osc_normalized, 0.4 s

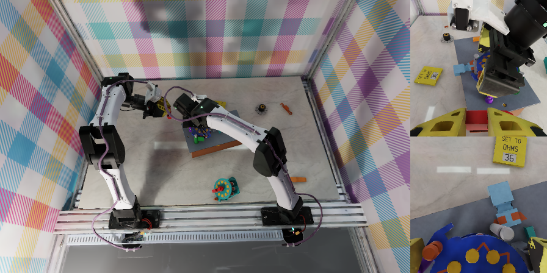R 372 30 160, 54 -5 -84, -1 -100 5, 89. L 381 163 237, 2 -91 -41, -100 -2 0, 16. Camera -162 21 959, 49 -1 -87, -2 -100 -1

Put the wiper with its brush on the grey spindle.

[0.002, -0.034, -0.041, 0.005, -0.003, 0.000, -0.80, 0.000, 0.000, 0.000, 0.000, 0.000, 0.000, 1.00]
